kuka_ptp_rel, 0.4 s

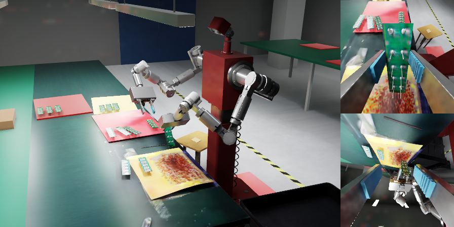R joints 154 -89 66 65 74 -96 -59, 440 -94 202, -5 79 -61, -98 -14 -11, 58. L joints -116 -83 126 -110 -57 85 34, 380 69 153, 1 -76 -64, -100 -2 0, 40. Camera 952 1678 860, -32 -88 -34, -94 34 0

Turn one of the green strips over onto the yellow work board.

R: PTP_REL {A1 9.02, A2 -4.18, A3 -13.14, A4 -6.88, A5 -12.48, A6 -8.12, A7 -2.29}
R: GRIP(57.3)
L: PTP_REL {A1 -10.01, A2 -6.16, A3 19.22, A4 5.43, A5 12.64, A6 15.78, A7 -16.15}
L: GRIP(29.4)
